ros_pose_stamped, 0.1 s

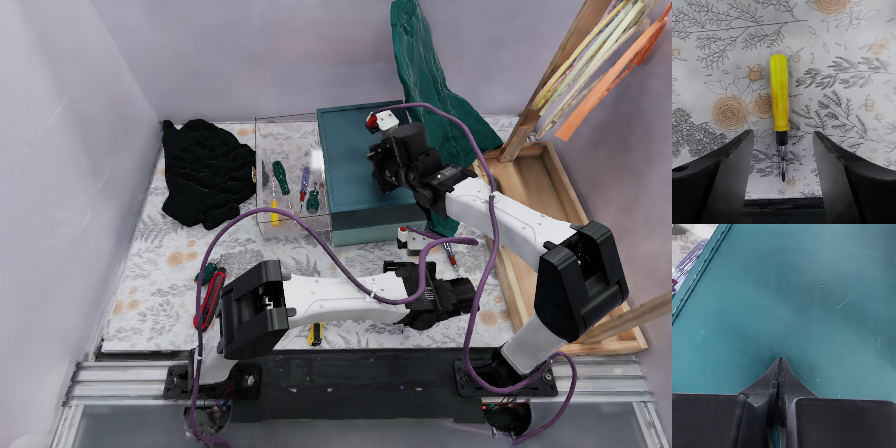R 412 -52 183, 73 44 -52, 53 -85 2, 0. L 165 -105 83, 67 -3 -74, -2 -100 2, 46. Camera -129 21 853, 52 2 -85, -1 -100 -3
right_pose: {position: {x: 0.4125, y: -0.0516, z: 0.1828}, orientation: {x: -0.838, y: -0.244, z: -0.472, w: 0.125}}
right_gripper: {position: 0.0000}
left_pose: {position: {x: 0.1652, y: -0.1053, z: 0.0826}, orientation: {x: 0.934, y: -0.005, z: 0.358, w: 0.013}}
left_gripper: {position: 0.0465}

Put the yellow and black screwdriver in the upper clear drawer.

right_pose: {position: {x: 0.3997, y: -0.0565, z: 0.1563}, orientation: {x: -0.860, y: -0.252, z: -0.427, w: 0.118}}
left_pose: {position: {x: 0.1769, y: -0.1027, z: 0.0712}, orientation: {x: 0.924, y: 0.000, z: 0.382, w: 0.001}}
left_gripper: {position: 0.0464}
